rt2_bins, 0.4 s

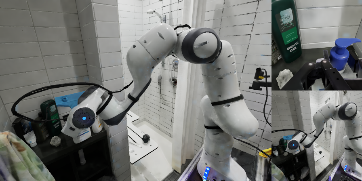R 600 383 290, 89 -23 -38, -25 -97 0, 38. Camera -84 602 639, 67 -66 -34, -71 -70 -4

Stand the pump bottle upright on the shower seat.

0 119 129 135 129 127 128 254
